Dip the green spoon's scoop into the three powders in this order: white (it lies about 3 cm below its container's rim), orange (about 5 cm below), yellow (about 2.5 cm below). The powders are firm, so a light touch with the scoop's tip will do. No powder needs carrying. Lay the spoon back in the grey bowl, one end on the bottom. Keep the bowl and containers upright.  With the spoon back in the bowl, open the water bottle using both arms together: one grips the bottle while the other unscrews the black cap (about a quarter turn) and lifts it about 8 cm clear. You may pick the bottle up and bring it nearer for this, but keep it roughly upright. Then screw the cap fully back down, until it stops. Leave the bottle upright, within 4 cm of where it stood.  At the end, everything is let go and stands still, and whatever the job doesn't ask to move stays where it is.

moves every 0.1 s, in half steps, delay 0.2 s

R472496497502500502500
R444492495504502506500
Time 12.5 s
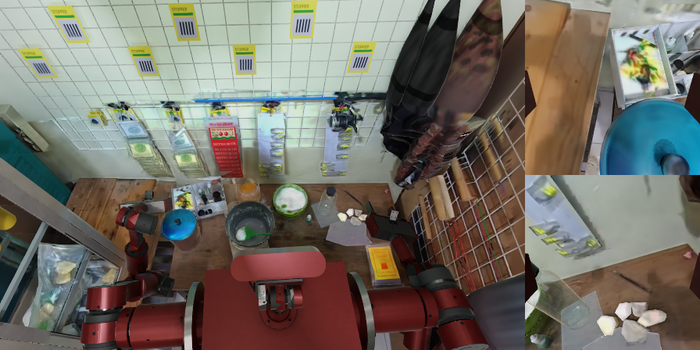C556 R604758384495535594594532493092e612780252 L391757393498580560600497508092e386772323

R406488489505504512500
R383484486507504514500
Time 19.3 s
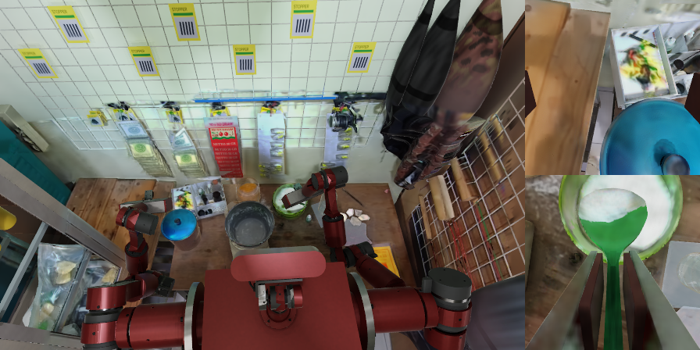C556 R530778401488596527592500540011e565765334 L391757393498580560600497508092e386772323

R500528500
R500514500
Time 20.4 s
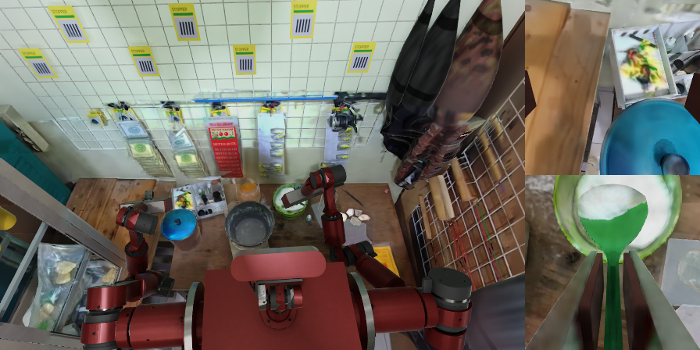C556 R528769401488595527592500540011e561759339 L391757393498580560600497508092e386772323

R370480539492494500490
R368484541494494502490
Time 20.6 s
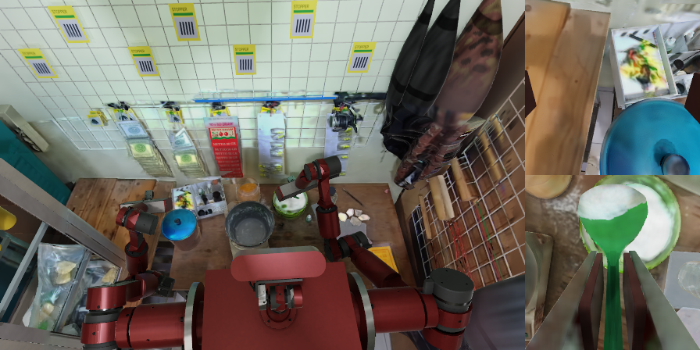C556 R517765405488596525591501540011e555752343 L391757393498580560600497508092e386772323

R370490539494494500490
R372492540492494500490
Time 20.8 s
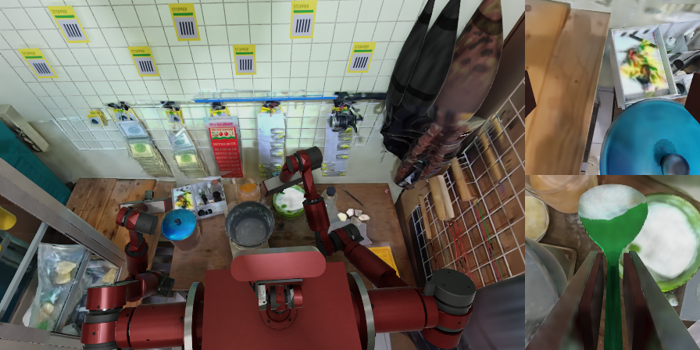C556 R503764409487597523591502542011e548743345 L391757393498580560600497508092e386772323

R412530530492496500490
R453568518494498500490
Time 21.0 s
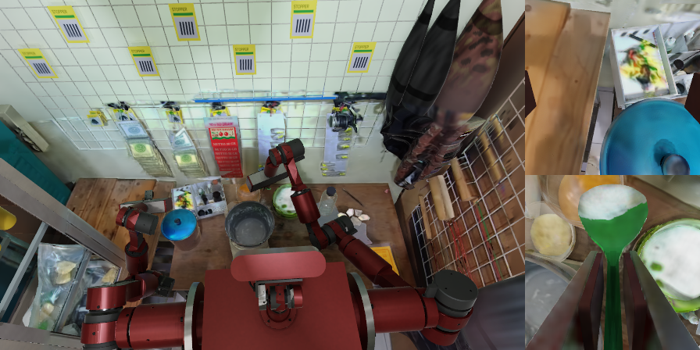C556 R489764414487597519590503543011e543734348 L391757393498580560600497508092e386772323

R480580507494498500490e492502492
R494570506494498500490
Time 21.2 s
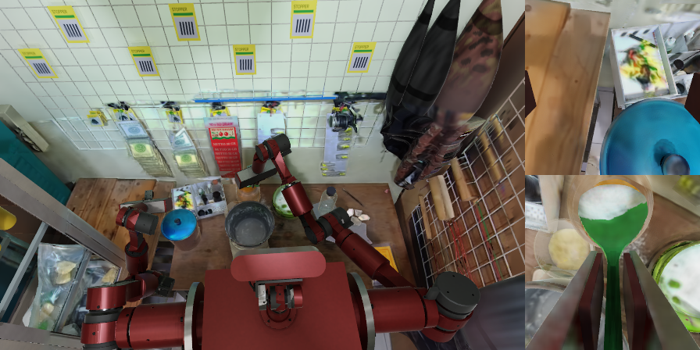C556 R484770416487598517590504544011e540730349 L391757393498580560600497508092e386772323

R498548502
R500528500
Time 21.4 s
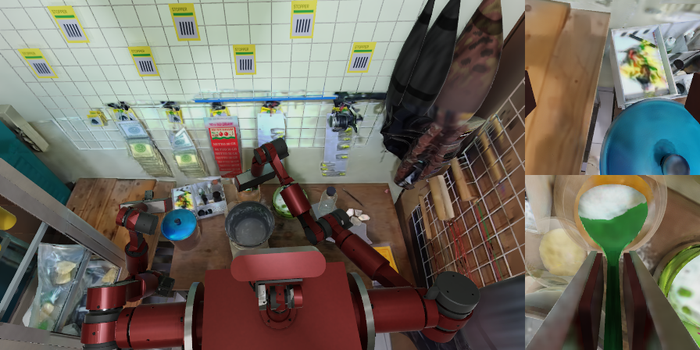C556 R483778417487598515589505544011e540730348 L391757393498580560600497508092e386772323

R500512500
R500504500
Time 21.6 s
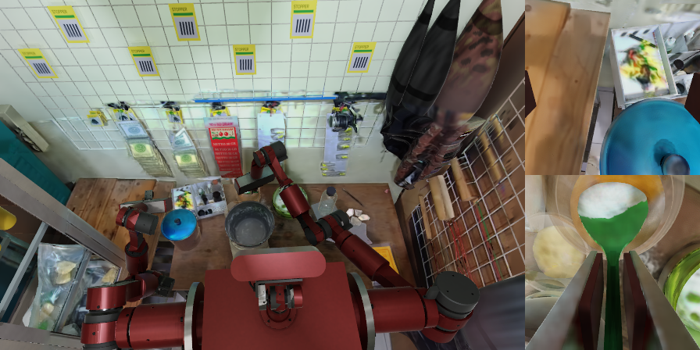C556 R483780417487598515589505545011e540731348 L391757393498580560600497508092e386772323

hold
hold
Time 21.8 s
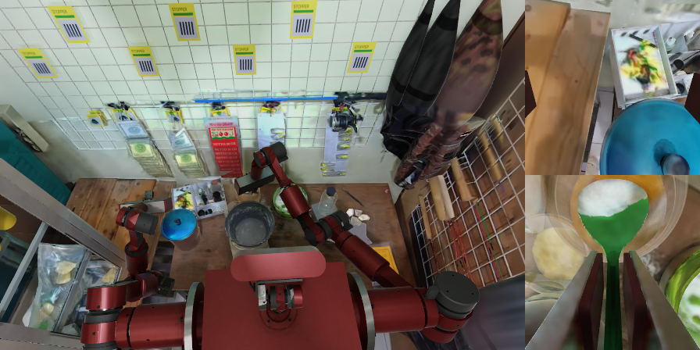C556 R483781417487598515589506545011e540731348 L391757393498580560600497508092e386772323

R500474498502500500490
R502448496
R502420494506496502490
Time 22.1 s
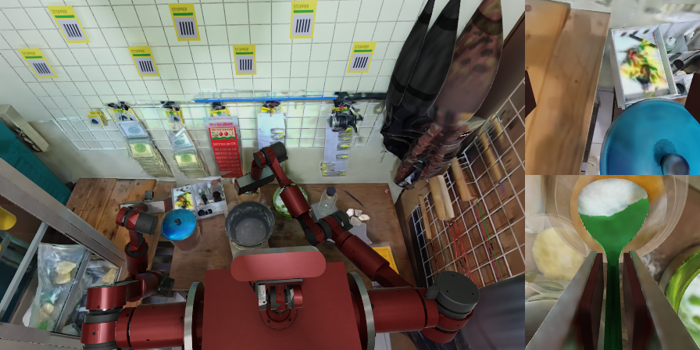C556 R483780416487598514589506544011e540731348 L391757393498580560600497508092e386772323

R500400494510490503490
R496436492512468503490
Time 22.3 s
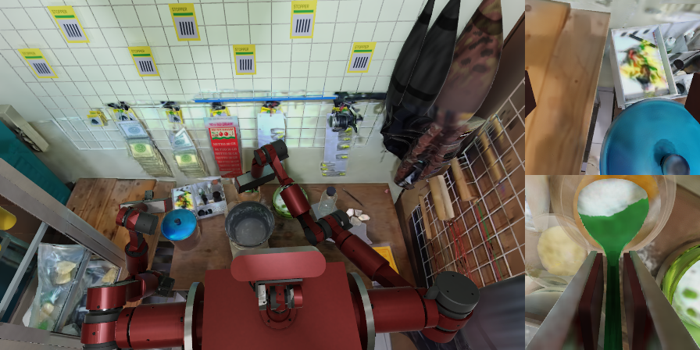C556 R483772416486598516589505546011e540730348 L391757393498580560600497508092e386772323

R494478492512448501490
R495502490512442501490e505526486
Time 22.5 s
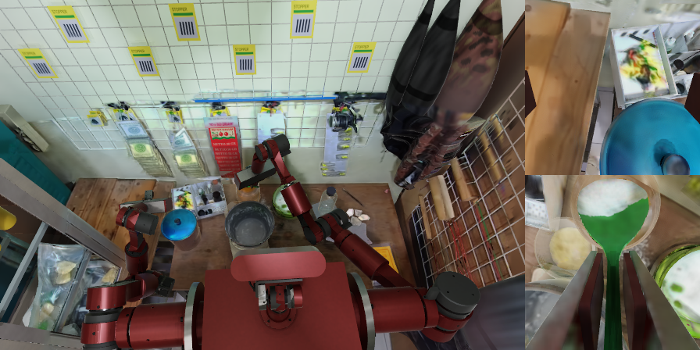C556 R482762415483596520583503556011e540730348 L391757393498580560600497508092e386772323

R496506492512442503490e505526486
R495510490510444503490
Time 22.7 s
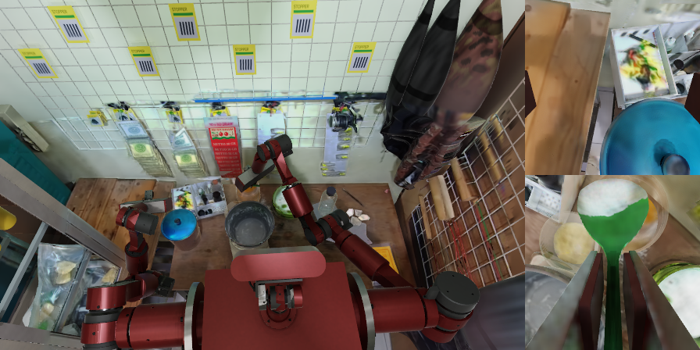C556 R482763414479596519568500573011e540732347 L391757393498580560600497508092e386772323

R495508490510444503490
R496510492510444501490
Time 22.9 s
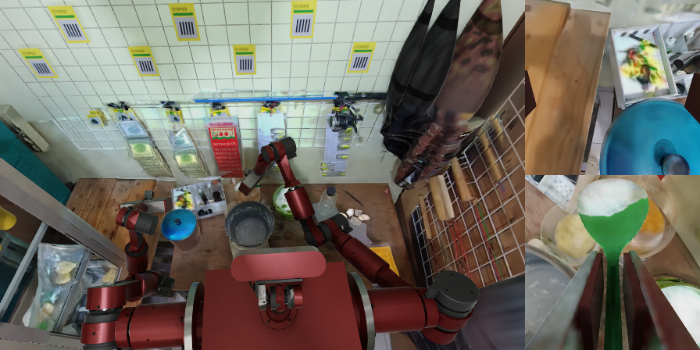C556 R482764413474595518550498586011e541735347 L391757393498580560600497508092e386772323

R496510492512444501490
R494518492508444500490
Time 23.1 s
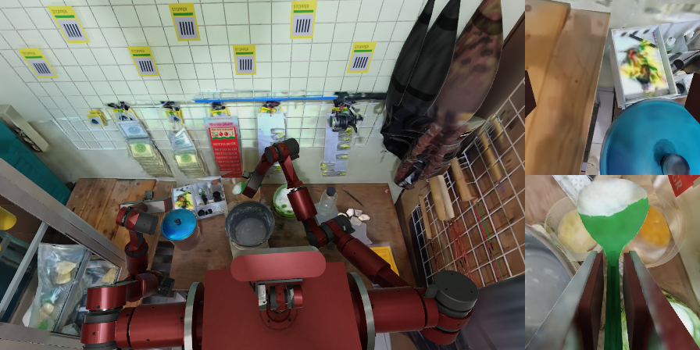C556 R481765412470594515531494595011e543737347 L391757393498580560600497508092e386772323

R492528494506444498490
R490554497498452494490
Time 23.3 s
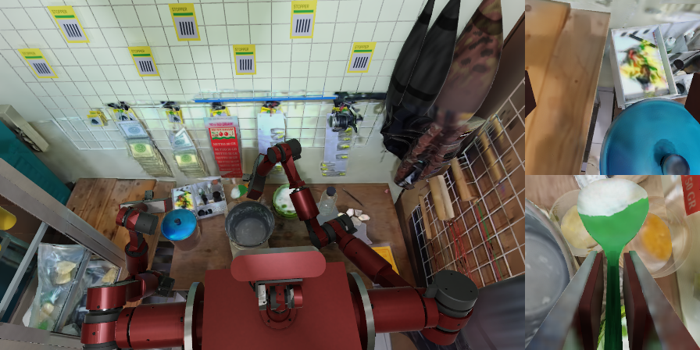C556 R481767411467593512509491599011e545738348 L391757393498580560600497508092e386772323

R488576499489462489490
R498578498488478491490e493474512
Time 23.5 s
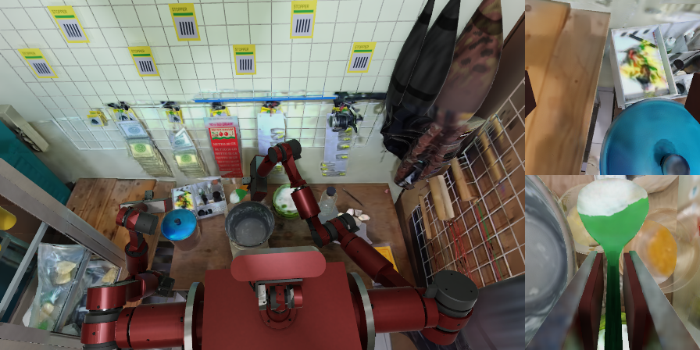C556 R479772410467594506490491599011e547736350 L391757393498580560600497508092e386772323

R508574498490488494490e498492502
R512564495492494498490
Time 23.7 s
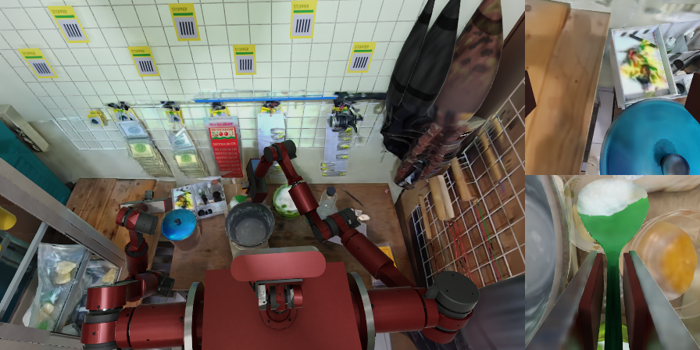C556 R479780411470595499481495598011e547734352 L391757393498580560600497508092e386772323

R512550495494498498490
R508534498
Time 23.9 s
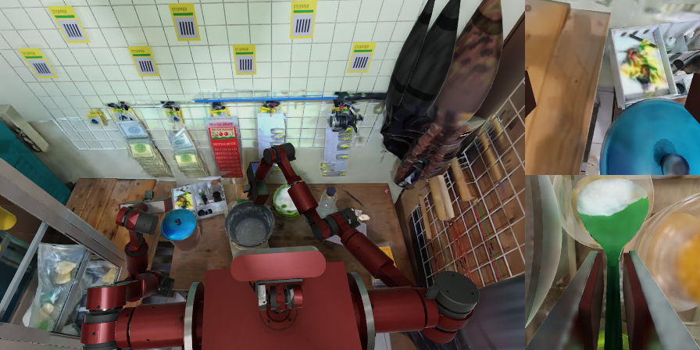C556 R480788409472596494477499597011e547734352 L391757393498580560600497508092e386772323

R502520500
R500510500
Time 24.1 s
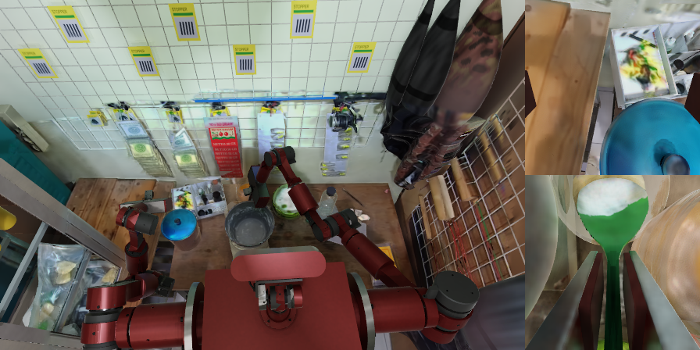C556 R481792409472596493477500597011e547734352 L391757393498580560600497508092e386772323

hold
hold
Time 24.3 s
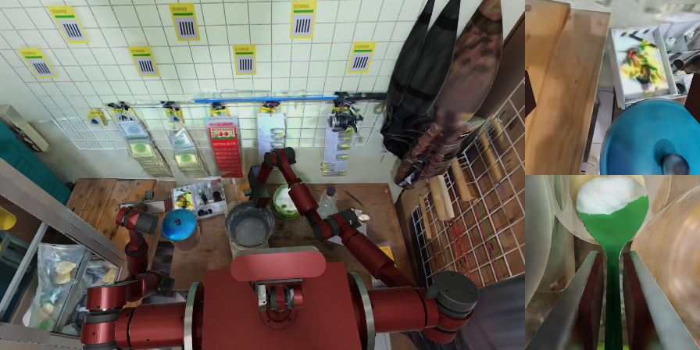C556 R481792410472596494478500597011e548734352 L391757393498580560600497508092e386772323

hold
hold
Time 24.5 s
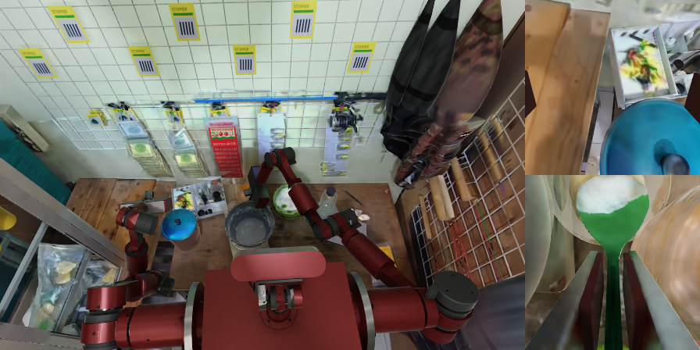C556 R481792410472596493478500597011e548735352 L391757393498580560600497508092e386772323

R494476502502500502490
R488450503506502502490
R486422503510508505490
R488402505512512507490
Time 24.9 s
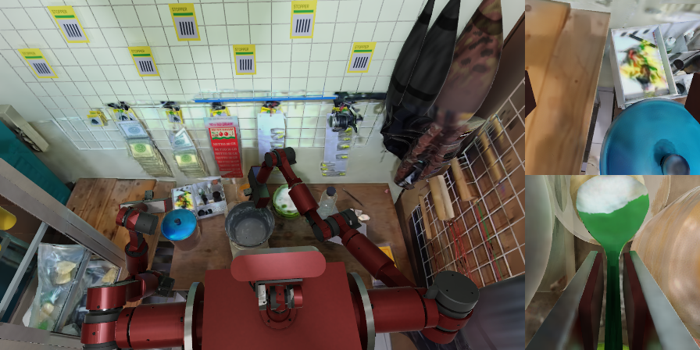C556 R480788410471596495478498598011e547735352 L391757393498580560600497508092e386772323

R502396498513524513490
R514396491515532517490
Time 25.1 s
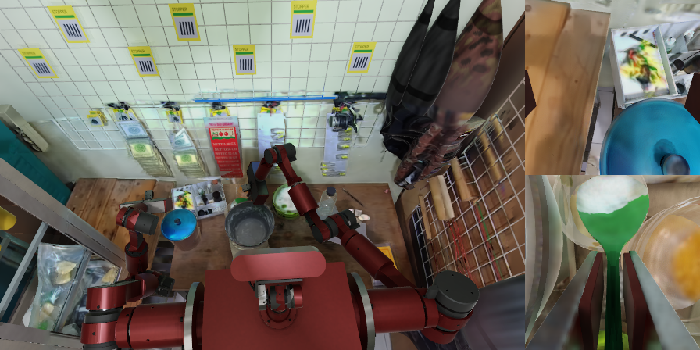C556 R479778411468595501483493598011e546735350 L391757393498580560600497508092e386772323

R520410465509530516490
R519418443503528516490e473532445
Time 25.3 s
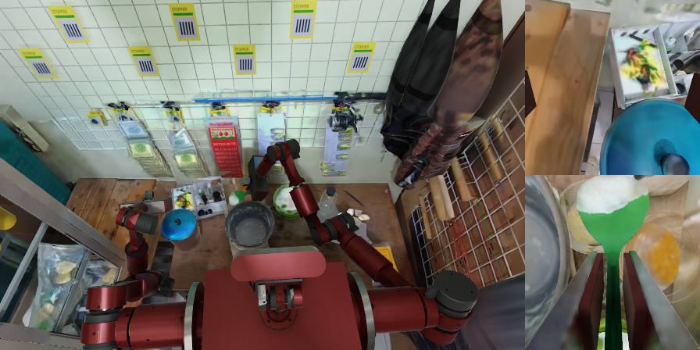C556 R480766410463592510496487599011e545738347 L391757393498580560600497508092e386772323

R521452411494522510490e469532436
R522482385484516503490
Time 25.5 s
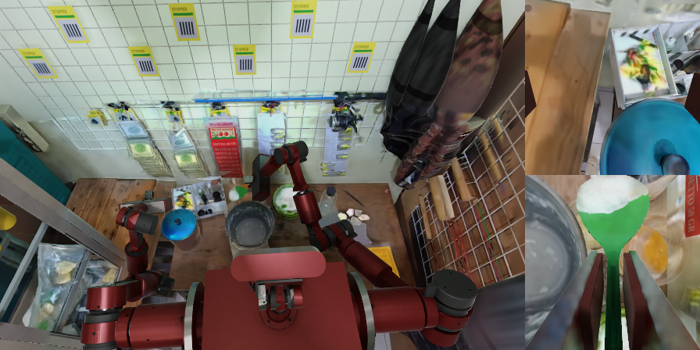C556 R483757405460590516507485599011e543742342 L391757393498580560600497508092e386772323

R522504381482512501490
R522512387482512501490
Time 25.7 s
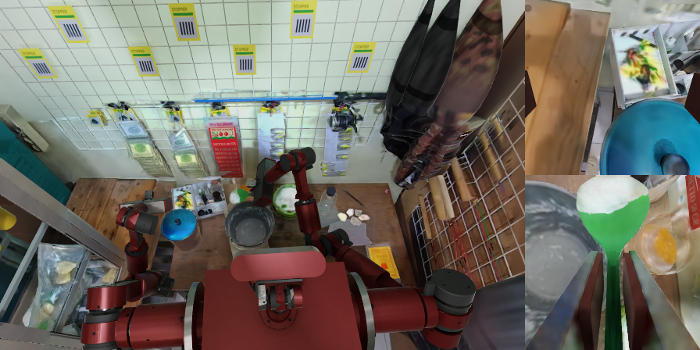C556 R485755393459590513513492599011e540746335 L391757393498580560600497508092e386772323

R516548419488508501490
R509578450
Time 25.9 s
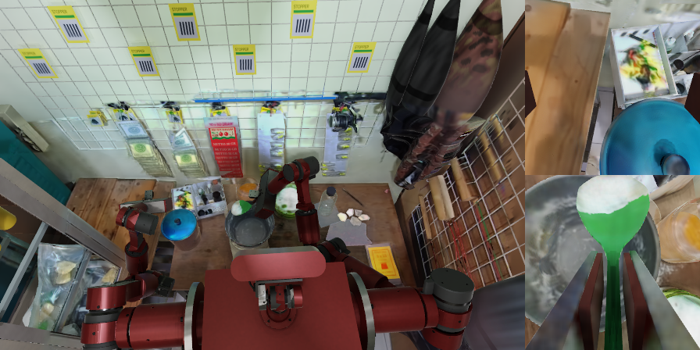C556 R488756381459591509518498598011e539750329 L391757393498580560600497508092e386772323

R508592468
R505592478
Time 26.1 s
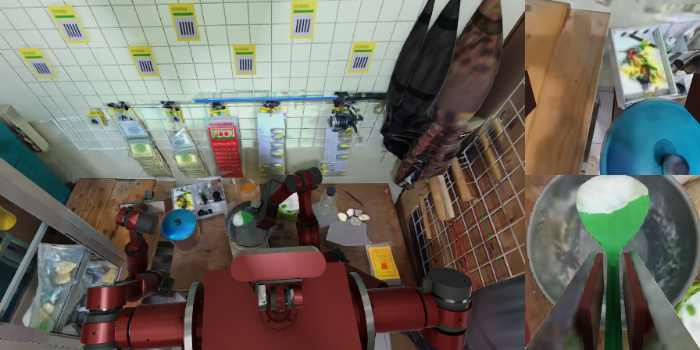C556 R488764375459591508519500598011e540755322 L391757393498580560600497508092e386772323

R503576484
R503560488
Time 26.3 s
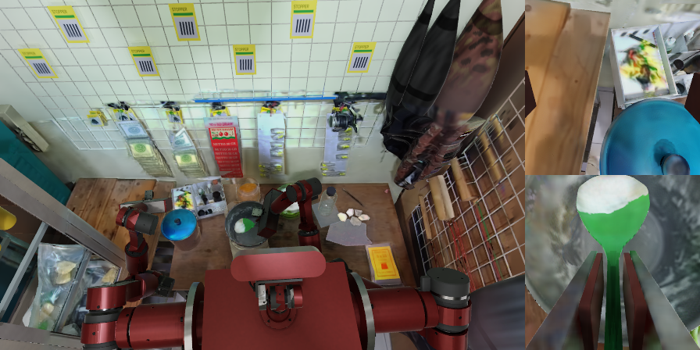C556 R489774373459591508519500598011e542760316 L391757393498580560600497508092e386772323

R502544492e521522483
R502536494e519518489
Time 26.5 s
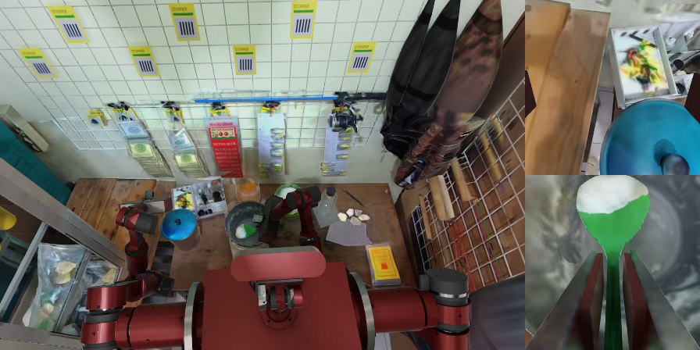C556 R489780371459591508519500598011e544764312 L391757393498580560600497508092e386772323

R502520498
R500504500
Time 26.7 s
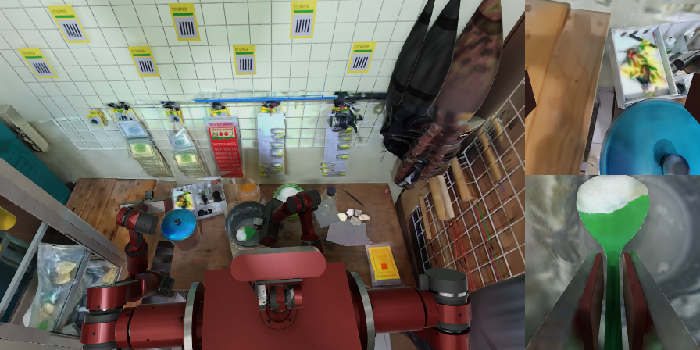C556 R489784371459591508519499598011e546766310 L391757393498580560600497508092e386772323

R500498502500500500514
R500500500500500500514
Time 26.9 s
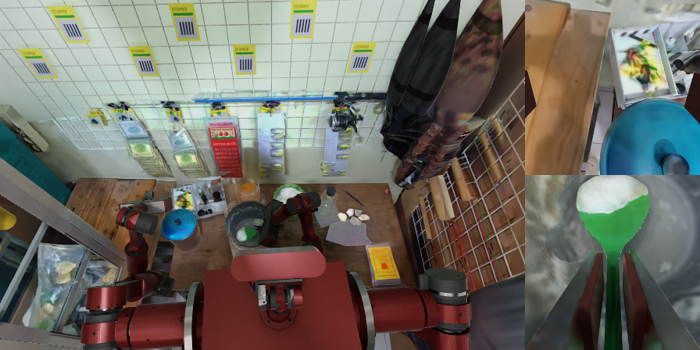C556 R489784371459591508519500598011e547766310 L391757393498580560600497508092e386772323

R500500500500500500505
hold
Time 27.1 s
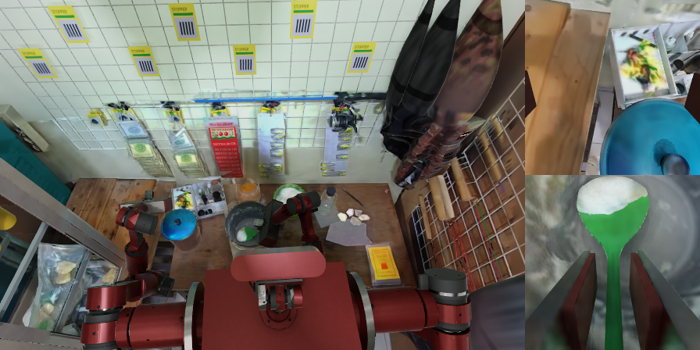C556 R489784371459591508519500598025e547766310 L391757393498580560600497508092e386772323

hold
hold
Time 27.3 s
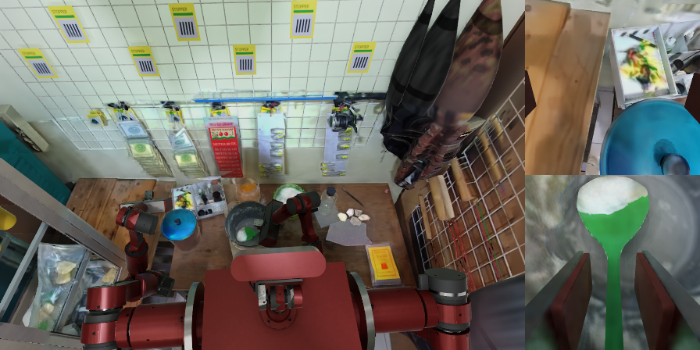C556 R489784371459591508519500598025e546766310 L391757393498580560600497508092e386772323

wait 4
R504474502
R508448504
R512418507 L530496502504504500500
R514398509500502500500 L562492503508510500500
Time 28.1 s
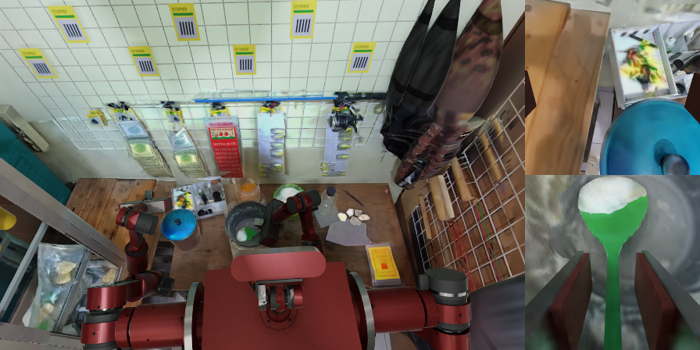C556 R490780371459591508518500598025e545764313 L391757393498580560600497508092e387772323

R539402522498520498537 L600488505512516499500
R562412533496538494537 L624484506514520499500
